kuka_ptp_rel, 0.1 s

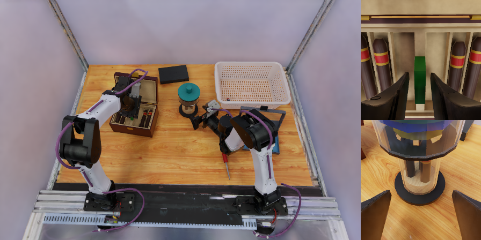R joints 27 126 39 86 -13 0, 417 -53 57, 77 64 -2, 64 -77 0, 84. L joints -9 102 70 -32 0 1, 385 247 72, 43 -7 -90, -16 -99 0, 30. Camera -167 0 976, 50 3 -86, 2 -100 -2

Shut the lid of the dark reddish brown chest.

R: GRIP(84.8)
L: PTP_REL {A1 0.07, A2 -0.45, A3 1.00, A4 -1.17, A5 0.08, A6 0.04}
L: GRIP(30.3)
